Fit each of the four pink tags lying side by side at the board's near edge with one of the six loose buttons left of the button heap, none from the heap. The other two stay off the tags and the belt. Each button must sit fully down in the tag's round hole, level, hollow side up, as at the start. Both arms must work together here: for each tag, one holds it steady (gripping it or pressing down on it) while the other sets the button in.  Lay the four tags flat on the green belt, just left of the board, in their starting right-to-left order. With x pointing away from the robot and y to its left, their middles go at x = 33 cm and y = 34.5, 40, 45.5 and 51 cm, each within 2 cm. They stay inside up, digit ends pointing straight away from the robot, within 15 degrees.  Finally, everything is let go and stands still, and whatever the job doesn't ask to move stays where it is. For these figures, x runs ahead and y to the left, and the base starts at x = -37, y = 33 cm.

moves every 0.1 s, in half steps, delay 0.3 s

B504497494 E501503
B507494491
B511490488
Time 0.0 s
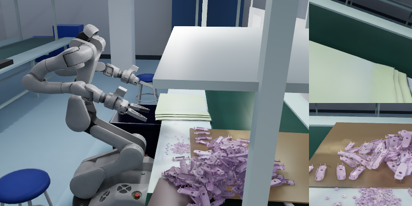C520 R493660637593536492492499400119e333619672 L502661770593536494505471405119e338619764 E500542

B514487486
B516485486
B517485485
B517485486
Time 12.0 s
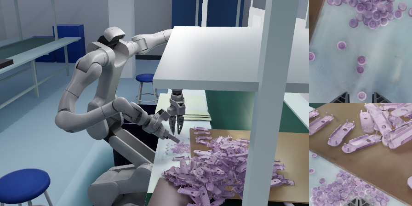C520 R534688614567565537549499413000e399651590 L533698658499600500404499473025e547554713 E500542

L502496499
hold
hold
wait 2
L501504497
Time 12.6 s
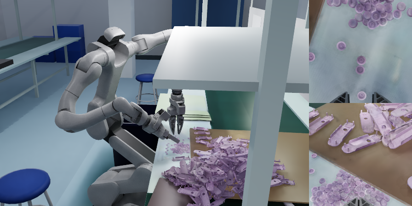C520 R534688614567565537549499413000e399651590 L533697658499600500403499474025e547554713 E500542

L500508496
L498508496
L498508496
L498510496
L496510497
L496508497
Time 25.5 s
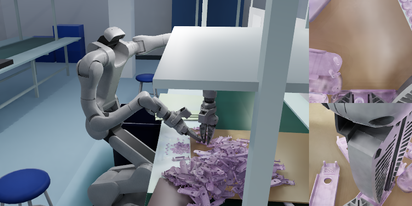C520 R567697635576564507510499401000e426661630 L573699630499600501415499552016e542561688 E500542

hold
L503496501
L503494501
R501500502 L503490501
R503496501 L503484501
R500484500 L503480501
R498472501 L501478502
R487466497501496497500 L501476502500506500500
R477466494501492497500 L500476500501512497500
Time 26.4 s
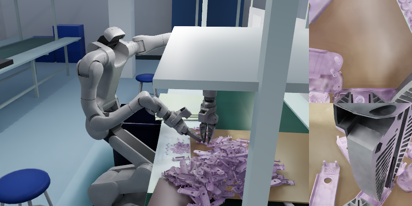C520 R567697635576565507510499401000e426661630 L573697630499600500415499553017e542560688 E500542

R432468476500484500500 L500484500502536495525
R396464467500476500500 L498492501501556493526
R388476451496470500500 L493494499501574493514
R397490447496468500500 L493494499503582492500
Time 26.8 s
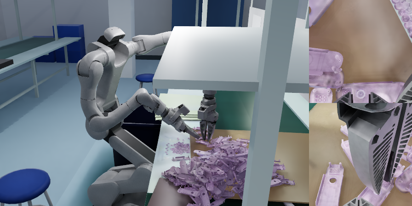C520 R562692635576564512515500401000e424661625 L574694630501600501419500559023e542557689 E500542

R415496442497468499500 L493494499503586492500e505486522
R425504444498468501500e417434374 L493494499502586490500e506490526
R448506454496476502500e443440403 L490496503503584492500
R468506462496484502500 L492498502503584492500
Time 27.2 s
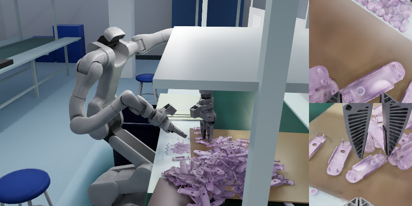C520 R543687626572564527534500406000e409658602 L574693630508600500460503592042e541553691 E500542

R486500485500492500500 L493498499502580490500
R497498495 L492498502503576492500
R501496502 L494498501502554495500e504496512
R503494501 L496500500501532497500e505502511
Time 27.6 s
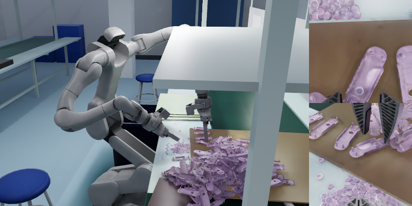C520 R534688618567565536548500412000e398649586 L574693631515599495520502598042e542551694 E500542

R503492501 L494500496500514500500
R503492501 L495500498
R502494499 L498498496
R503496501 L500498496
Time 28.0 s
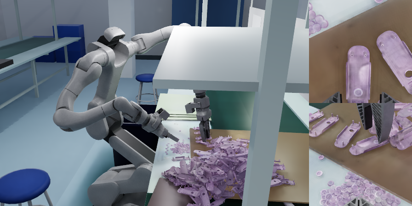C520 R533688618567565537548500412000e397648585 L573694631517598491551499586042e542549696 E500542

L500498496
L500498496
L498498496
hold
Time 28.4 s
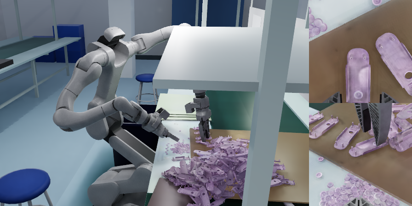C520 R533688618567564537548500412000e397648585 L573694631516598491552499585042e542550696 E500542

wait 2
L497504499
L494510501
L496516500
L500520500
L503520501
L505520502
L506516504
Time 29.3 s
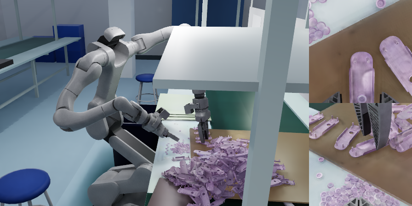C520 R533688618567564537548500412000e397648585 L572695630516598491553499585042e542550695 E500542

L506512504
L506506504499498498484
L506504504499498498484
L504502504500498500493
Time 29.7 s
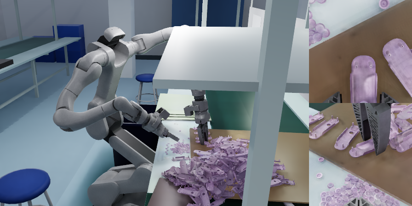C520 R533688618567564537548500412000e397648585 L571698630516598491553499585042e542552695 E500542

L506502504
L506502504
L500504504
hold
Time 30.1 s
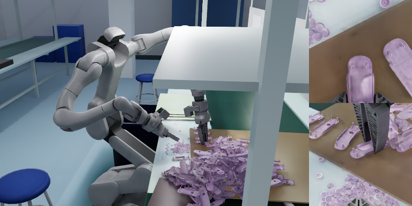C520 R533688618567564537548500412000e397648585 L572698630516598490553500585029e543552695 E500542

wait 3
L498496501
L498490501
L504478507
L512468514
L530470537501494497500
L545478558501488497500
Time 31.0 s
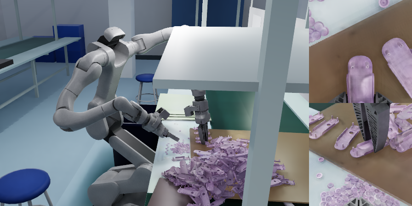C520 R533688618567564537548500412000e397648585 L572698631516598491552500585029e543552695 E500542

L564486578500482500500
L575490592499480498500
L581492598499482498500e517508579
L578492597497482499500e514512578
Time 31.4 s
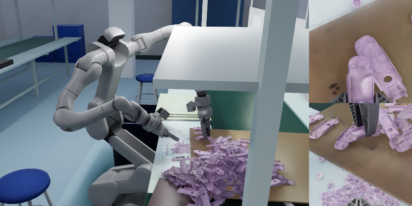C520 R533688618567564537548500412000e397648585 L578694640516598492548499588029e543549702 E500542

L578498602500480500500
L578498602500480500500
L581494598499480498500
L580494601499480498500e505520554
